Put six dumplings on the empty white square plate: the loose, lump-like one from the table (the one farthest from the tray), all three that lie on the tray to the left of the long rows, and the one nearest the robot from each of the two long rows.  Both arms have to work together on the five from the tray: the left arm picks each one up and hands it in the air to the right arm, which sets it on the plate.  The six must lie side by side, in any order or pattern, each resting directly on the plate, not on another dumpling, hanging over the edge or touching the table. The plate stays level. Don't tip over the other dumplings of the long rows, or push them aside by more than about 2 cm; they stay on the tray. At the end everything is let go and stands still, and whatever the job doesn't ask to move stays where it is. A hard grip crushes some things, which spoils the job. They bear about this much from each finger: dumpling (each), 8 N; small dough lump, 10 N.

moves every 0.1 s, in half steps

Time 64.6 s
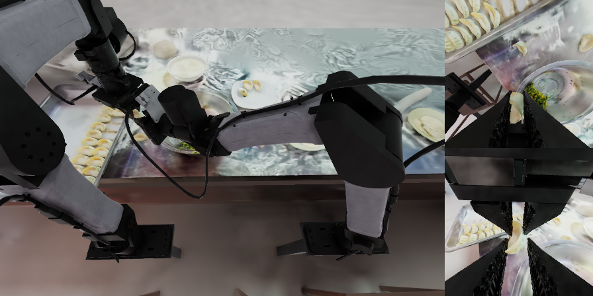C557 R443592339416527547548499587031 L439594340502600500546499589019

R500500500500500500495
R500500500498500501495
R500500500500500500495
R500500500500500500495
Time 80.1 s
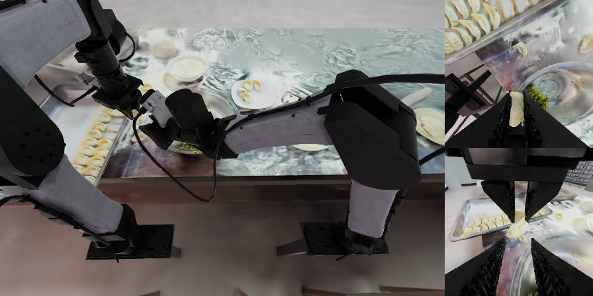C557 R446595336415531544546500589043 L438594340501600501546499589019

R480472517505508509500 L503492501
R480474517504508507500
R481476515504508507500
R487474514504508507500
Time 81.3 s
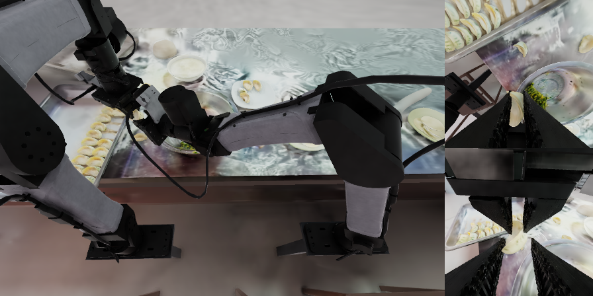C557 R443593339416528547548499588043 L438594340501600500546499589019

R500496500
hold
R500496500
hold
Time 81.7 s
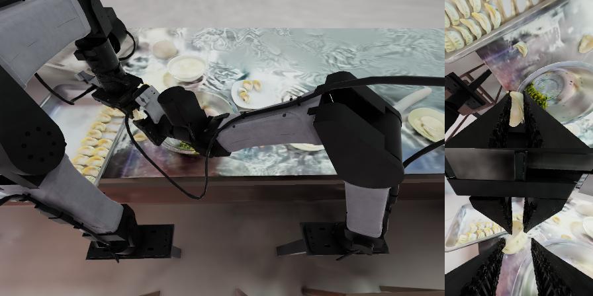C557 R443593339416528547549499587043 L438594340501600500546499589019

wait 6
R499494498495504503495
R500492496489510506495
R501492497489510506495
R502494499493508504495
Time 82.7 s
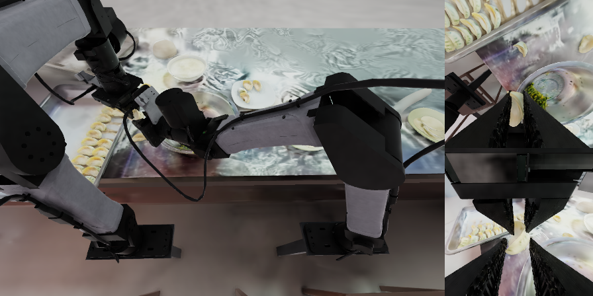C557 R443592338417528549551503586037 L438594340501600500546499589019

R504494503496506502495
R505494504498504501495
R504494503500502500495
R504494503500502500495
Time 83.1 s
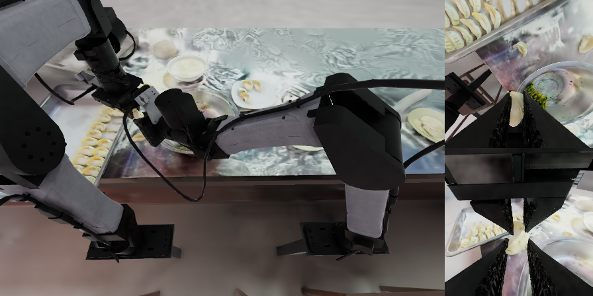C557 R443592338418528550553504585030 L438594340501600500546499589019

R504494503500502500495
R503496501500500500495
R503494501500500500495
R503496501
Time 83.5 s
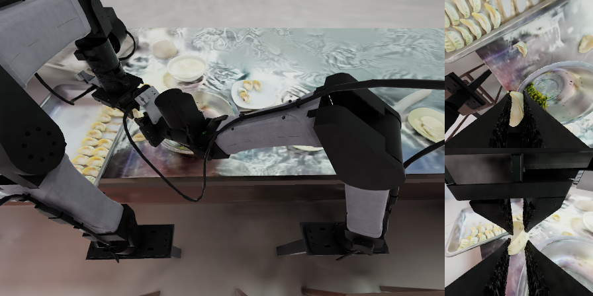C557 R443592338418528550553505585023 L438594340501600500546499589019

R503496501
R503496501
R503496501
R503496501
R503496501
R503496501
R501496502
hold
R501496502
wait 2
L500502500500500500514
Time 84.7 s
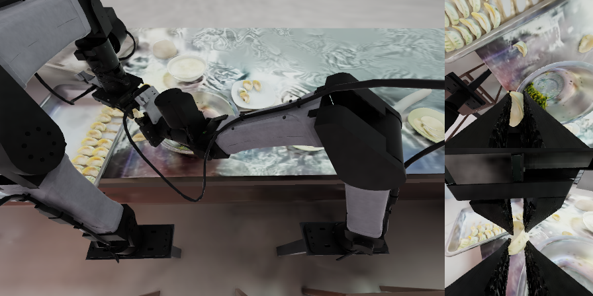C557 R443593338418528550553505585023 L438594340502600500546499589022

L498502501500500500514
R527488491 L481502508500500500508
R553478481501502502500 L465502516
R580476472 L451500523
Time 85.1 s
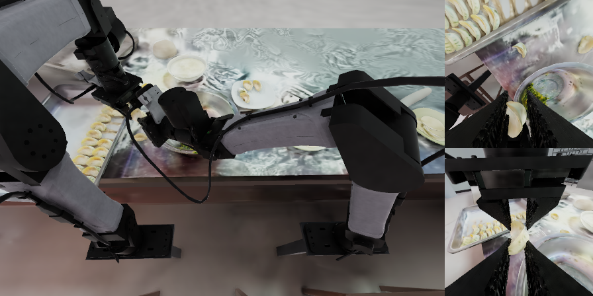C557 R447590336418529550553504585023 L437594342502600500546499589032

R563486478 L457500518
R559504510499506498500 L457502504500500500500
R560522536498510496500 L457506491500498500500
R578536554495514494500 L448508487
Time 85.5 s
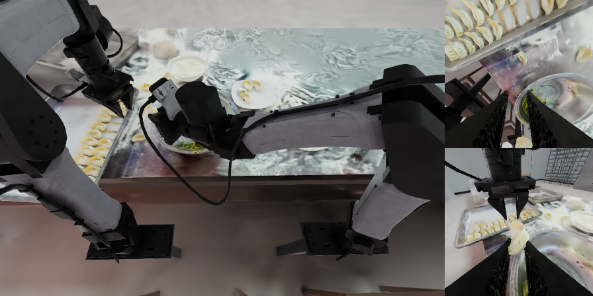C557 R457586337420528553556504583023 L430594343502600500544499590032

R564530543495510494500 L457508487502498499500
R561522538495508496500 L466514475502498499500
R561522538495508494500 L471518461502496499500
R572532543494508492500 L466516452504494498500
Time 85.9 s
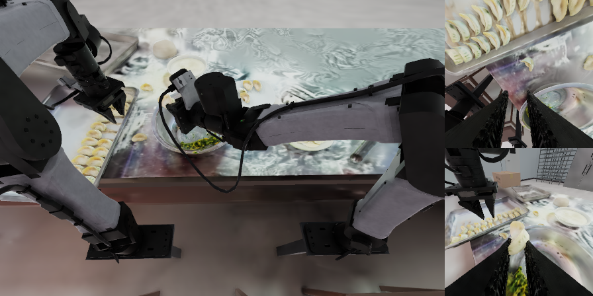C557 R466586346425529559563504577023 L424598340502600498542501591032

R559536535494506492500 L472500463507494501500
R558540533493504490500 L472496465510494502500
R557540531493502490500 L473500462509496500500
R567540537490504489500 L468508451509492500500
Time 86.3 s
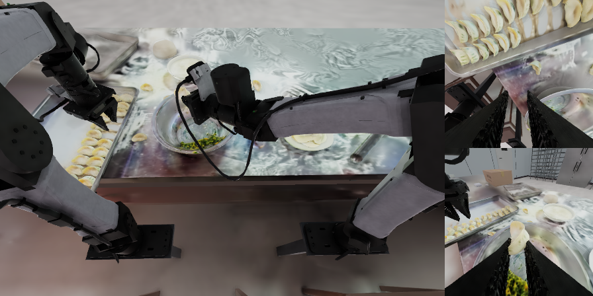C557 R476587354430532564569505573023 L420599334503600499538500592032

R559536530493502490500 L473502462509494500500
R557536527493502490500 L474502464509496500500
R557538527493500490500 L474504464509496500500
R566542535492504489500 L469510453507494501500
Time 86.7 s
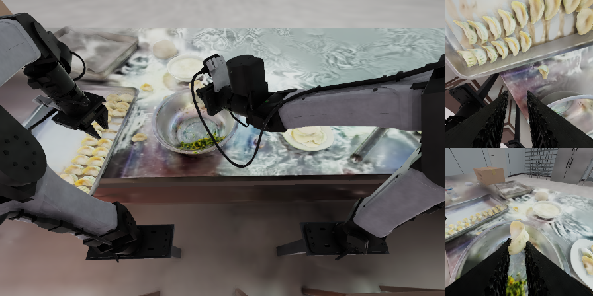C557 R485587362435534568573505568023 L415601329503600501534498594032

R555540527493502490500 L478506462507496501500
R554538526493502490500 L477504465509496500500
R554538526492500489500 L476506463509496500500
R567538537492502489500 L470510455507494501500
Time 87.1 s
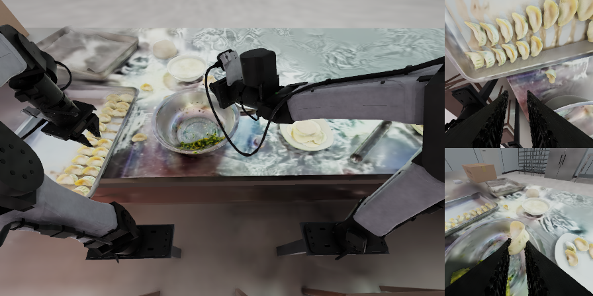C557 R495589370440538571578504563023 L411603323504600502530497595032

R555534527493502490500 L479506464507496501500
R551528528494500492500 L479504464508496503500
R550524530494500492500 L478506462510496502500
R557522540494502492500 L471510454507494501500
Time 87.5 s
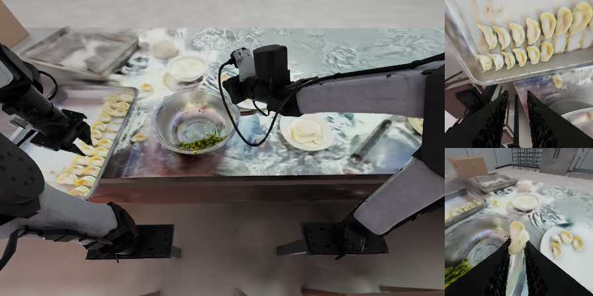C557 R505591376446542573581503558023 L407604317504600503526496596032

R548516536497502495500 L479506464507496501500
R543514538497500495500 L480508466507498501500
R542518541495500494500 L479510464508498503500
R554520551495502494500 L474512455508494503500
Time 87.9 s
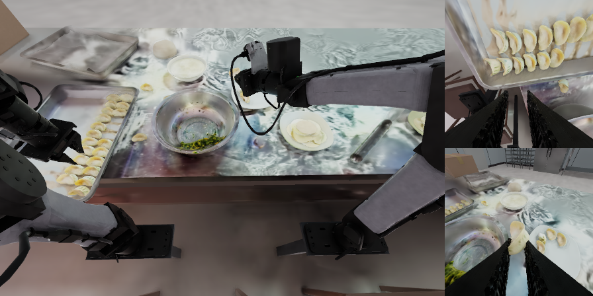C557 R515589383451543576585502553023 L402606312504600504522495597032

R542528541495502494500 L480508466508496503500
R541550539491500491500 L481512469508498503500
R539566540486500491500 L479516468508500503500
R551572550486502491500 L475522461507498501500
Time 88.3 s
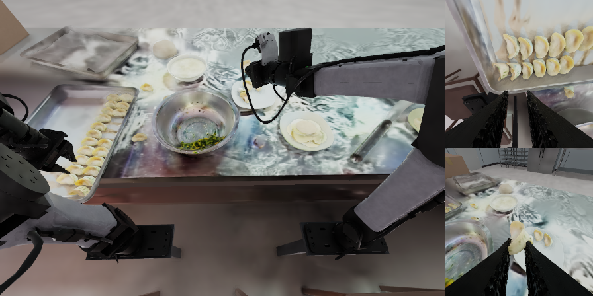C557 R523589391457544579588501548023 L398609306505600505519494598032

R545566542487502493500 L480516470508498503500
R537578537489500492500 L482520474508500503500
R529588534489498492500 L482526474506502503500
R531598538490498494500 L477530469506500503500
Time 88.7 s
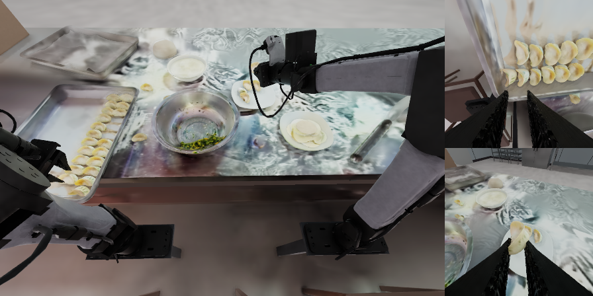C557 R532596396462548579590500543023 L394612302504600507516493598032

R529586534493498495500 L482526475505500502500
R517576527 L484526482
R502566521502494499500 L488528486
R495566516503492501500 L493532486
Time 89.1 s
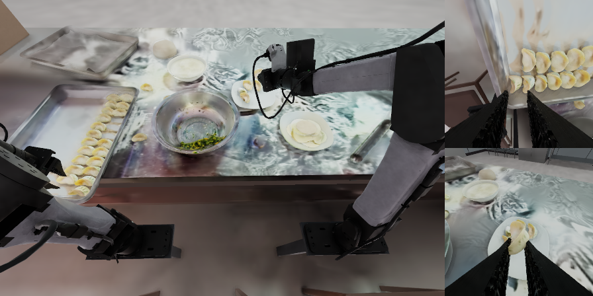C557 R536603400465551579591499541023 L391615299503600508516491598032

R498570513500494500500 L495530487
R500570509498494501500 L496526488
R502570504497494499500 L497524490
R501572502496494500500 L499522489
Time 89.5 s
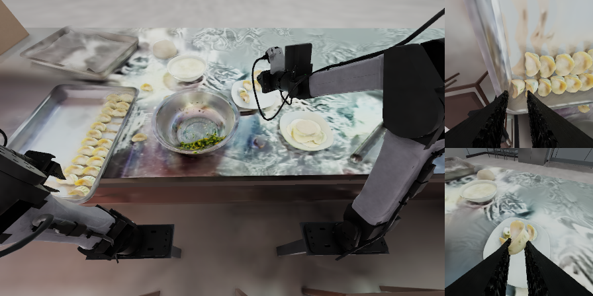C557 R536605402465549580591498541023 L390617298503600508517491598032

R501574497495494498500 L501522488
R502576495493494499500 L501522488
R503578494493494499500 L502522490
R503576492492494497500 L504518491
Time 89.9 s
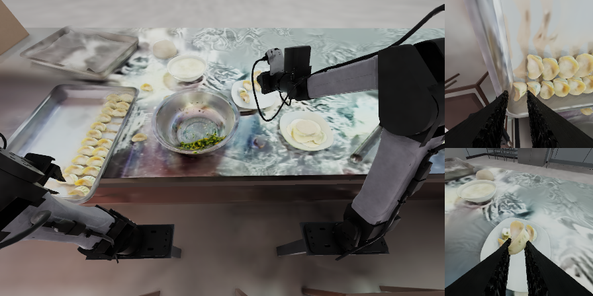C557 R536607403465548581591498540023 L389619297503600508517491598032

R502574490492494497500 L505516493
R501570488492494497500 L505514493
R501566488492494497500 L508514494
R501568488492492497500 L508512494
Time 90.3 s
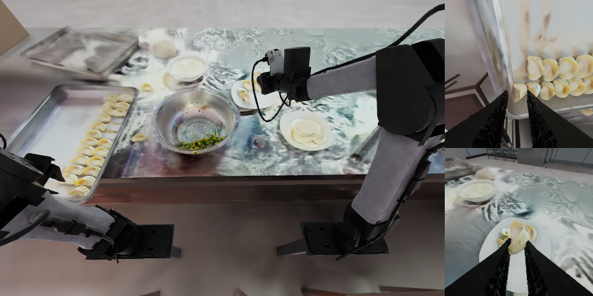C557 R536608403465548581591498540023 L388619297502600509517491598032

R501568488492492497500 L510512493
R502562487490494498500 L508510494
R501536493495496498500 L503506496
R497504499
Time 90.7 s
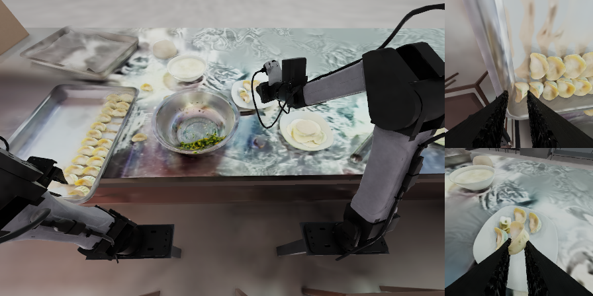C557 R537617401464552577590499543023 L389621296504600509517491598032

R497490504
R496492502
R498496501
hold
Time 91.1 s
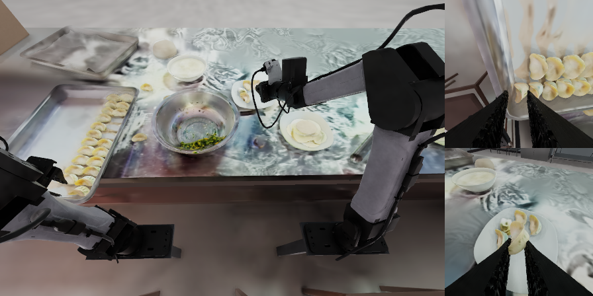C557 R537616402463551578590499543023 L389621296504599509517490598032

hold
R500504500 L506498503500498500494
R503510501 L510498506500498500494
R503516501 L510514506
R504522500 L505528506
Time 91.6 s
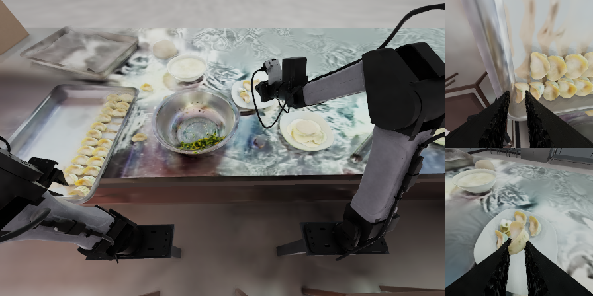C557 R536616402463550578590498543023 L390622296505599509517490598027

R506530499 L504536507
R508534498 L497538508
R506534499 L503536510
R505532497 L509534509
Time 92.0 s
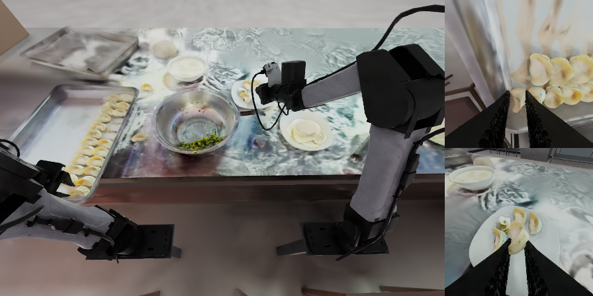C557 R537619402463550578590498543023 L391627298504599512517487598027

R504524498 L509524504
R504524498 L509522500494496501500
R504524498 L508522498494496501500
R505524497 L510520497494498501500
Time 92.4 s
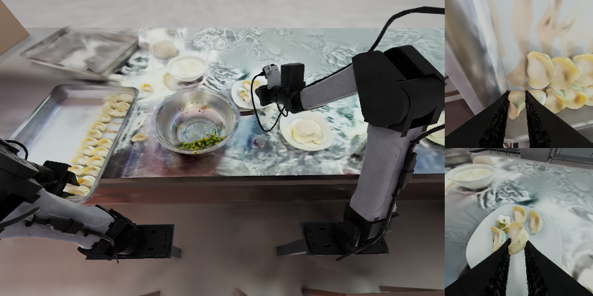C557 R537621402463550578590498543023 L392630299504599513517486598027

R505528497 L510514497502498499500
R505528497 L509510495510498497500
R504524498 L508508494510498497500
R503526496 L509504495515498494500
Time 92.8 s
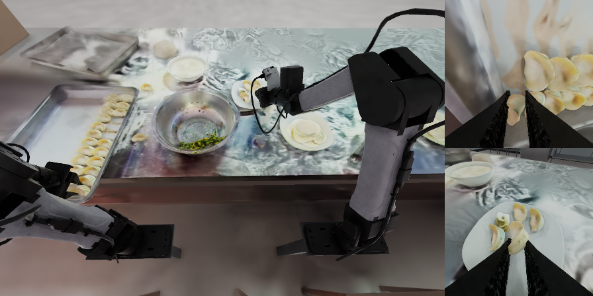C557 R537623402463550578590498543023 L392631301505598520515480597026

R503528496 L508500494518500495500
R504526495 L509498491514502497500
R504524495 L508498489504504500500
R504516495 L508502485
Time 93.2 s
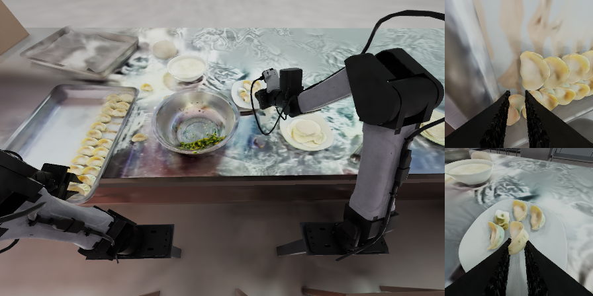C557 R537625402463550578590498543023 L392631302507595529514470594026

R503512496 L507502483494502501500
R503514496 L507502483494502501500
R503514496 L507502483494502501500
R503514496 L507502483494500501500
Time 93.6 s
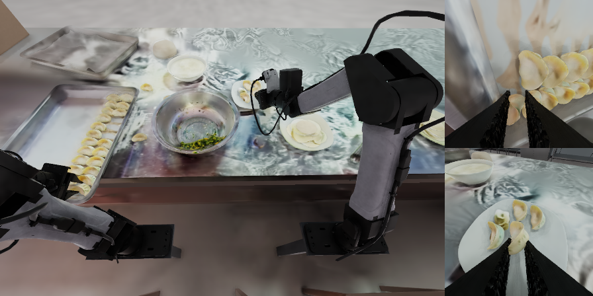C557 R537626402463550578590498543023 L392631302506595530516469594026

R503510496 L507504483493500499500
R502504499 L507504483492498497500
L507504483492498497500
L507504483492500497500
L507504483492498497500
L507504483492498497500
L508504485492498497500
L511504487492498497500
L513506491492498497500
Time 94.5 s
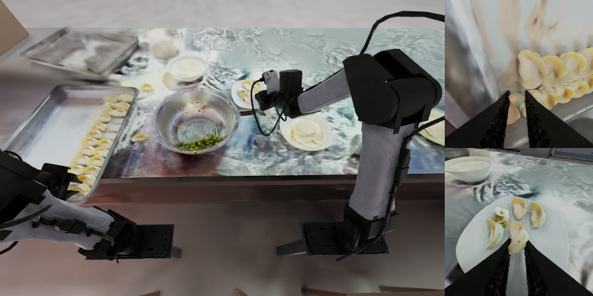C557 R538627402464551578590499543023 L392630302505595531516469594026

L515506490491498496500
L513506491491498496500
L513506491491498496500
L513506491491498496500
L513506491491498496500
L513506491491498496500
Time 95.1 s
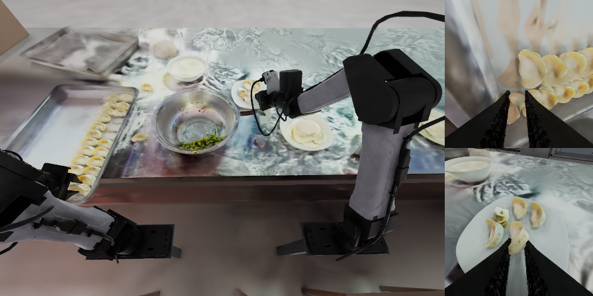C557 R538627402464551578590499543023 L392630302504595530517470594026

L513506491493498495500
L513506491493498495500
L513506491495498494500
L513506491495500494500
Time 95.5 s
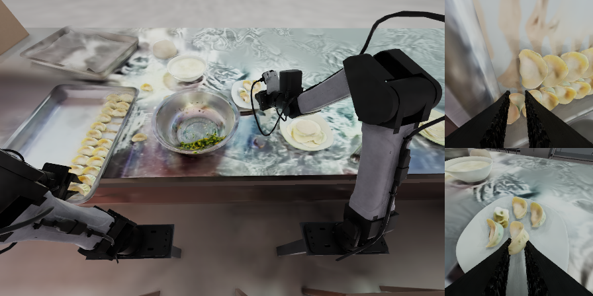C557 R538627402464551578590499543023 L392630302504596529517471594026

L511504492495500494500
L511504492495500494500
L511504492495498494500
L511506494486498496500
L509506495476498497500
L508504494478498498500
L505502493484498495500
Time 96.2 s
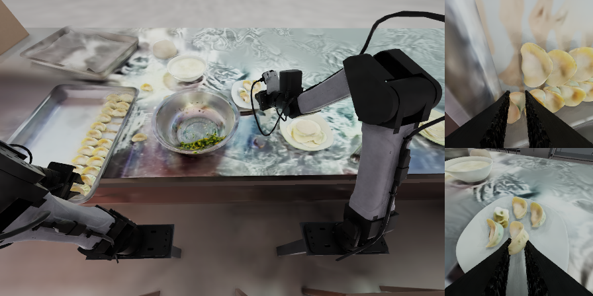C557 R538627402464551578590499543023 L394631301503598521518479596026

L499500498493496495500
L498498501497498495500
L498498501497498495500
L499498503497498495500
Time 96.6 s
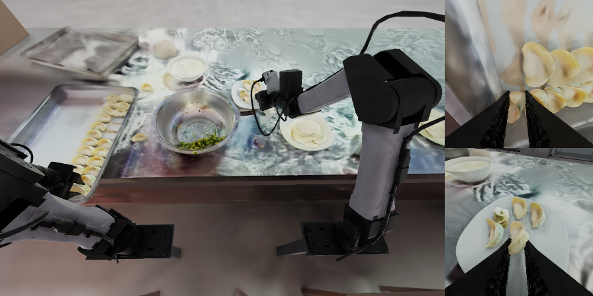C557 R538627402464551578590499543023 L394631300504598519517480597026

hold
L497498504
L497498504
L496498505
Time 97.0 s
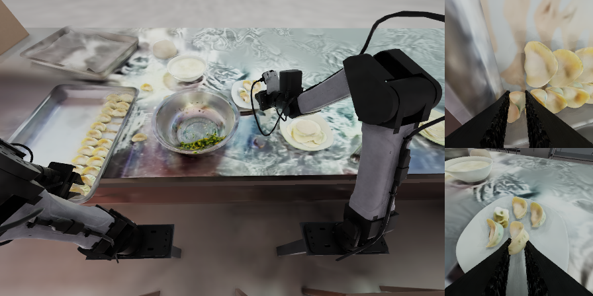C557 R538627402464551578590499543023 L394632300505598518515482597026

L496498505
L496498505
L496498505
L496498505
R500498500501500502521 L496498505507502501495
R500498500501500502521 L496498505512502501495
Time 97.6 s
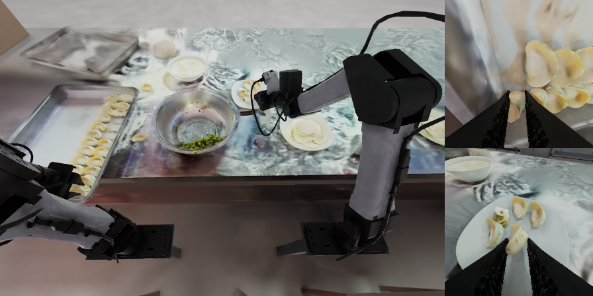C557 R537627402464551578590499543037 L394632300506598517515482597023

R500500500501500502511 L496498505518500500495
L495498507522502500495
R501470502 L496500509519502501500
R501440502 L497500508515504503500
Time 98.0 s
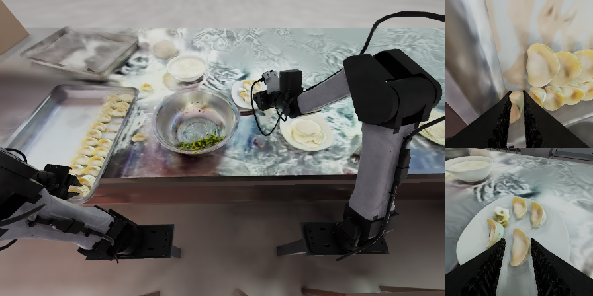C557 R538627402463552577590499543043 L394631300508597522513477596019

R500410500 L497502508511504503500
R500408500 L497502508509504504500
R499384503505500502500 L497502508509504504500
R498380501505500502500 L497502506507504505500
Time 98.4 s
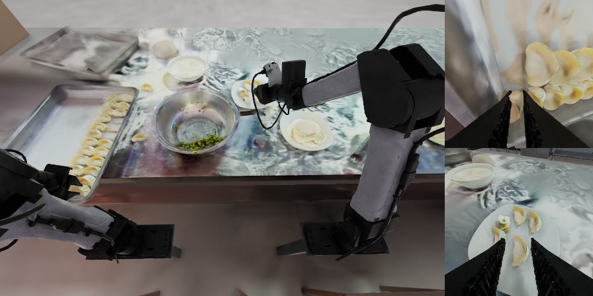C557 R537618403463552577590499543043 L394631300508597525514474596019

R500376496 L496500505506502503500
R501400493 L496500502
R486406478504496503500
R472416460504494503500
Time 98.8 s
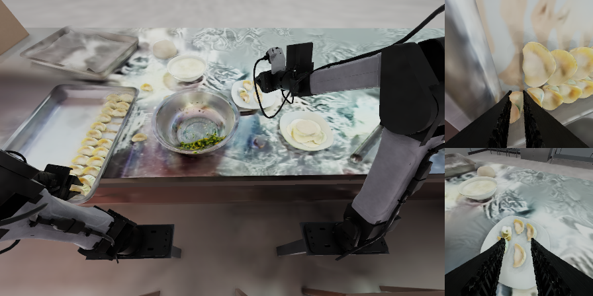C557 R537606403463551577590499543043 L394631301508596527515472595019

R460414449504490503500
R442418438506488503500 L496474493
R426434428507484505500 L496448488
R423456418505484506500 L494424485
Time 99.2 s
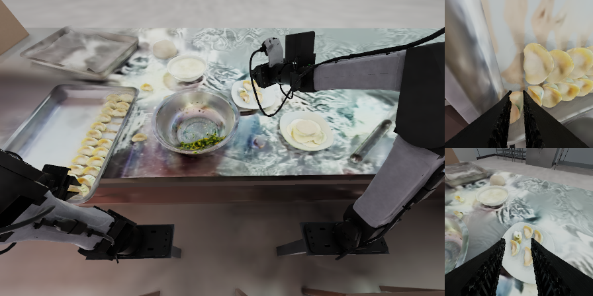C557 R529596397457548576587499549043 L393629299506596527515473595019

R449480434500490504500 L497434490
R453478437503490505500 L500428500
R450468438506490508500 L507422505
R436464425509488509500 L505406509
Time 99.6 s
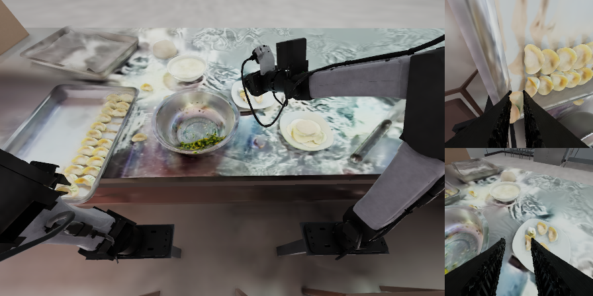C557 R521598388452550572583500555043 L392620297506597525516475595019

R447458442512490510500 L503422510
R448456444512492510500 L518428518502502499500
R451456445513494511500 L533430523
R440458432513492511500 L535418531498504496500
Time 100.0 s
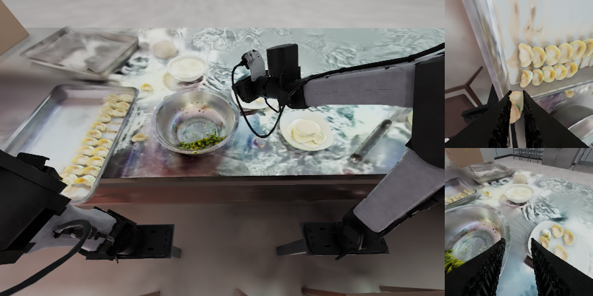C557 R511597379445548568578502562043 L394611298505597524518476595019

R451458445512494510500 L524428533
R455456449512494510500 L536444538499500498500
R458456450514496509500 L550456544495502496500
R449458437515494510500 L560454554495504498500
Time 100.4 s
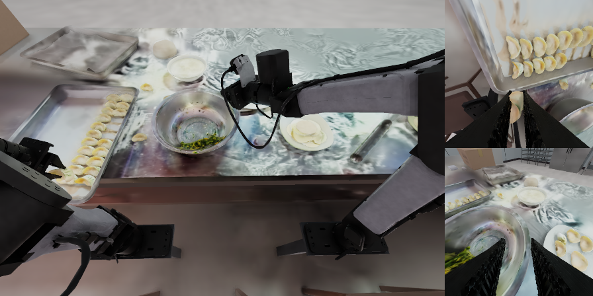C557 R502596371438545565573502568043 L399606303506598520524479595019

R459462447512496510500 L541456544
R460460449512496510500 L540460542498496501500
R461458451513498511500 L547464546498496501500
R450458440513496511500 L555464557496500502500
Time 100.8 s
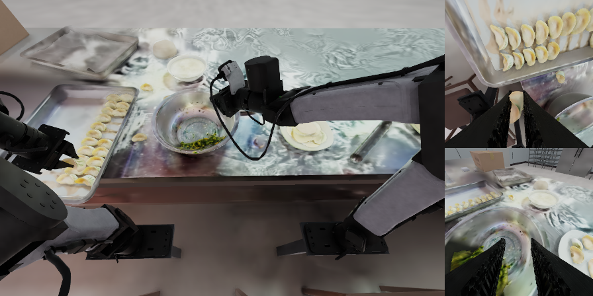C557 R493595364433543561568502573043 L406603309506598516529483594019

R460460446512496510500 L542466546
R461458448511498512500 L539466545498496501500
R462458450511498512500 L545468546496496502500
R450458440511496512500 L556466559494500501500
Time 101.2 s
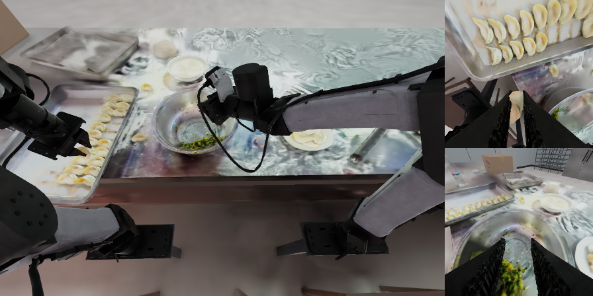C557 R484594355428540557563502578043 L413600316505599515534485593019

R462460450511498512500 L543474547
R463462452511498512500 L541480544492496497500
R461464452511498512500 L547482546490496498500
R449468441510496511500 L558476555491502500500
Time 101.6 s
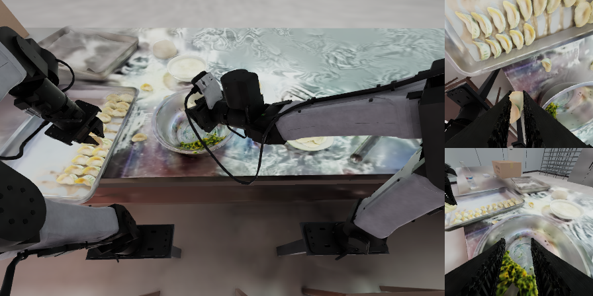C557 R476591347424536554558501582043 L420599323504599511539489592019

R461474451507498510500 L546480544493498499500
R459476456507498510500 L544480540493496499500
R454478461507498510500 L549480542488498499500
R440478450507496510500 L562478553488502499500
